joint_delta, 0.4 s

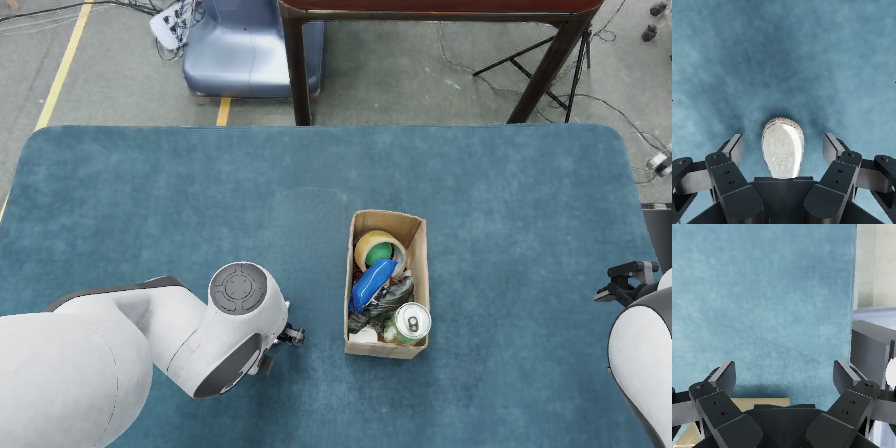R joints -9 -33 -13 -150 -8 118 31, 340 -394 291, -1 -1 -100, -100 3 1, 85. L joints -1 14 -18 -153 18 165 118, 377 89 23, 0 1 -100, 34 94 1, 70. Camera 247 -31 863, 39 0 -92, 1 -100 0

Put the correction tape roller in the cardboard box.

L497508503504501506498501
